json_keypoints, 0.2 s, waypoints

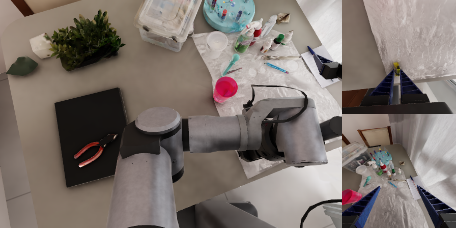R 437 -221 200, 80 12 -58, 14 -99 -1, 103. L 208 -49 16, -1 -1 -100, 26 -97 1, 17. Camera 148 197 708, 26 0 -97, 0 -100 0
{"right": {"points": [341.1, -236.3, 270.0, 428.5, -160.2, 200.9, 446.2, -282.3, 199.0]}, "left": {"points": [209.4, -47.8, 136.4, 212.7, -66.9, 16.5, 203.1, -31.3, 16.3]}}

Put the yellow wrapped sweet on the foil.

{"left": {"points": [212.0, -46.3, 134.4, 220.0, -77.1, 14.5, 203.6, -16.3, 14.3]}}
